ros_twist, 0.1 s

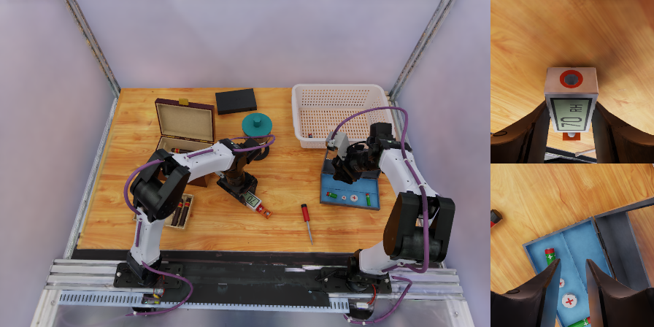R 311 -269 106, 31 57 -76, 88 -47 0, 25. L 260 20 21, -1 -6 -100, 78 -62 3, 40. Camera -167 0 976, 50 3 -86, 2 -100 -2

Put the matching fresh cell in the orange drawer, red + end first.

right_twist: {linear: {x: -0.026, y: -0.012, z: -0.056}, angular: {x: 0.04, y: -0.04, z: 0.11}}
right_gripper: {position: 0.025}
left_twist: {linear: {x: 0.000, y: 0.000, z: 0.000}, angular: {x: 0.00, y: 0.00, z: 0.00}}
left_gripper: {position: 0.000}
